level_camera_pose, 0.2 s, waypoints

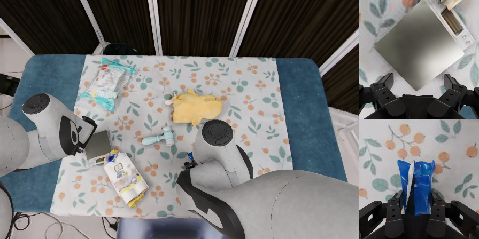R 80 781 147, -2 100 -3, -91 -2 -40, 41. L -368 827 251, 0 100 0, -38 0 -93, 85. Camera 842, 0 92 38, 100 0 0
R520695287498600497409498460041 L408707313500600500462500407085

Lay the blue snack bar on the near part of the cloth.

R531691276500600500406500466001
